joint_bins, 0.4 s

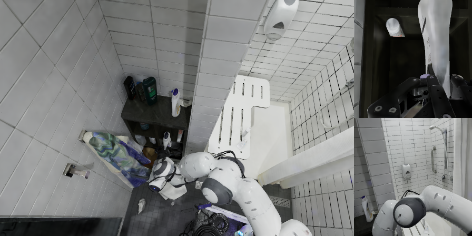R joints 51 65 23 -91 -117 110 145, 400 608 -51, 90 11 -42, -12 99 0, 14. Camera -13 416 1217, 44 13 -89, 29 -96 1

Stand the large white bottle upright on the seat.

120 103 140 84 166 105 150 1
